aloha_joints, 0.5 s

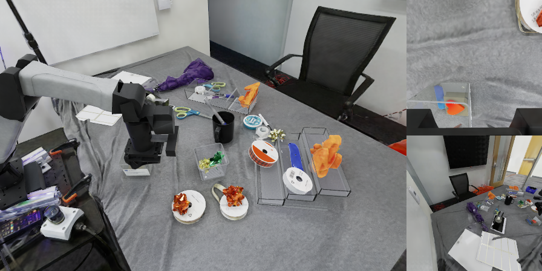R joints -33 135 114 -73 -6 4, 343 -201 96, 1 12 -99, -61 -78 -10, 34. Camera 269 -727 623, 40 63 -67, 81 -58 -6
[-0.584, 2.349, 1.998, -1.282, -0.105, 0.074, 0.45]

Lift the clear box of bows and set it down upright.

[-0.582, 2.578, 2.225, -1.476, -0.163, 0.025, 0.43]
